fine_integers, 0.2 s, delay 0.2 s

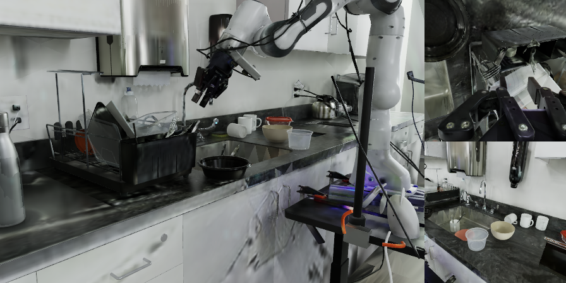R 363 532 255, 30 42 -86, -7 91 42, 33. Camera -403 1349 353, 65 -74 -20, -75 -66 1
36347,53159,25462,-19,27593,6206,3268

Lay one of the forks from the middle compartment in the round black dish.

37043,57022,25159,39,27539,6492,3297
